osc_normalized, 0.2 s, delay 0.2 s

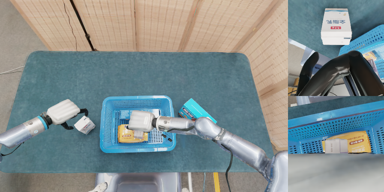R 360 -5 124, -34 5 -94, 14 99 0, 39, tips -19 94 117, -34 127 135, -34 78 85, -46 79 69, -62 78 62. L 384 269 150, -33 -37 -87, 75 -66 0, 70, tips 24 85 126, 39 143 134, 37 79 83, 48 81 66, 63 82 57. Camera 230 -16 856, 38 -1 -93, 3 -100 2

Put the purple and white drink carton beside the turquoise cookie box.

[-0.001, 0.000, 0.185, 0.000, 0.000, 0.000, 0.43, 0.000, 0.000, 0.000, 0.000, 0.000, 0.000, 0.000, 0.000, 0.000, 0.000, 0.000, 0.000, 0.000, 0.000, 0.000, 0.000, 0.000, 0.000, 0.000, 0.000, 0.000, -0.53, 0.000, 0.000, 0.000, 0.000, 0.000, 0.000, 0.000, 0.000, 0.000, 0.000, 0.000, 0.000, 0.000, 0.000, 0.000]
